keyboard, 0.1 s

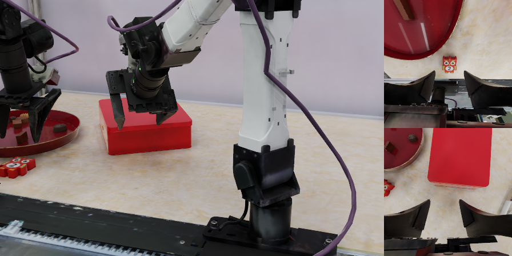R -115 335 1035, -28 61 74, 94 1 35, 80. L -366 358 1013, 7 98 20, 95 -1 -30, 79. Camera 435, 0 32 95, 100 0 0

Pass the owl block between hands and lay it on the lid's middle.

R> a3 r5 i2 j1 x1
